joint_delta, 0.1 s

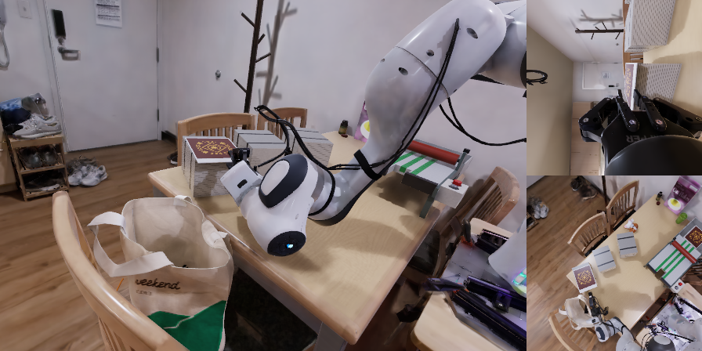R joints 53 54 -9 -94 -102 104 62, 664 347 147, 91 -40 3, 3 -1 -100, 31. Camera 152 821 439, 58 -70 -42, -71 -68 15

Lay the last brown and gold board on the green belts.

R489531506537505515489499
